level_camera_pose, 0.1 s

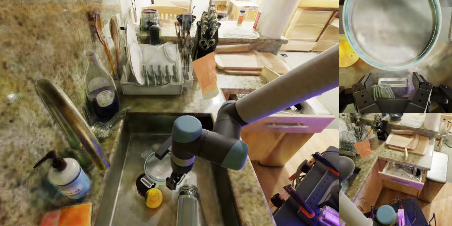R 52 602 288, 0 100 0, 62 0 78, 69. Camera 502, 2 68 74, 100 -2 0
R513650322500600500562500578069

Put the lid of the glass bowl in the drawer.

R513650322500600500562500578029
